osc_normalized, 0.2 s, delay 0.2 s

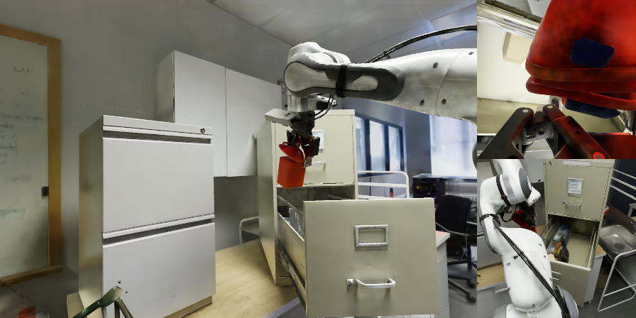R 550 -80 540, 27 -27 -92, 92 -21 33, 58. Camera 45 525 531, 82 -57 3, -57 -82 -2

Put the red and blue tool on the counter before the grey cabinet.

[0.000, 0.125, 0.002, -0.005, -0.006, 0.045, 0.58]
